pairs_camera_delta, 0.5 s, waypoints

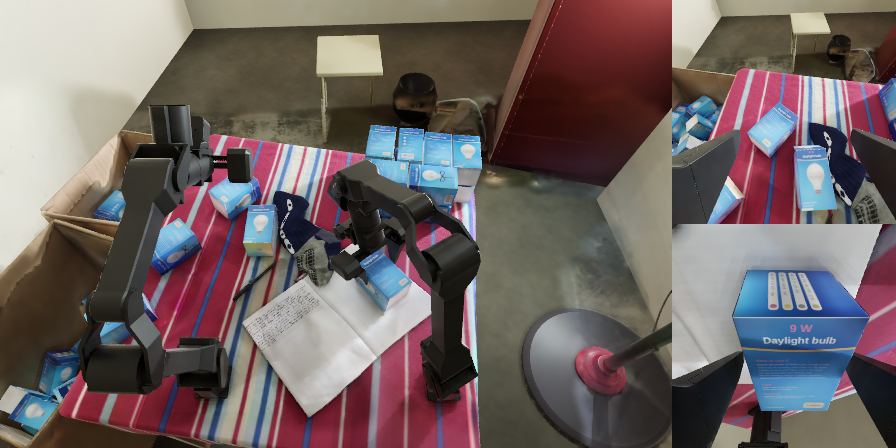R 95 102 884, 24 76 60, 79 -52 33, 78. L -242 -125 798, 5 -26 96, 100 2 -5, 86. Camera 857, -3 -57 -82

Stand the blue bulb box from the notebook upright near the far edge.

R: position x=+1 y=+11 z=+16 rotation rx=-0.1 ry=+0.0 rz=+0.0 grip=-16 | L: position x=+0 y=+0 z=+0
